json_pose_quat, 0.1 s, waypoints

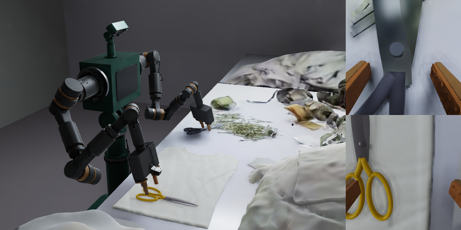R 458 -569 97, 26 -1 -97, -3 -100 0, 72. L 444 248 18, 18 29 -94, 85 -53 0, 46. Camera 947 -1675 815, -32 88 -34, 94 34 0
{"right": {"position": [0.458, -0.569, 0.097], "rotation": [0.004, 0.991, -0.013, 0.132], "gripper": 0.072}, "left": {"position": [0.444, 0.248, 0.018], "rotation": [0.082, -0.861, -0.480, -0.149], "gripper": 0.046}}

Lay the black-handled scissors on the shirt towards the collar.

{"right": {"position": [0.459, -0.567, 0.096], "rotation": [0.000, 0.992, -0.010, 0.128]}, "left": {"position": [0.444, 0.248, 0.015], "rotation": [0.084, -0.861, -0.479, -0.150], "gripper": 0.045}}
